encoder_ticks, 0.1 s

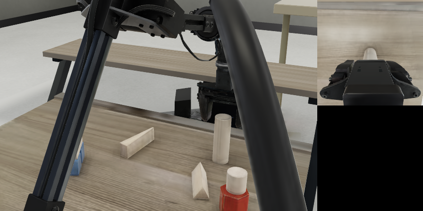R joints -5 32 -21 1 77 -7, 426 -37 90, 2 0 -100, 3 -100 0, 51. Camera -190 -231 378, 82 43 -39, 46 -89 0
1995,2408,1806,2059,2923,1964,51

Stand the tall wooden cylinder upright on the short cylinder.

1995,2415,1833,2060,2895,1964,41
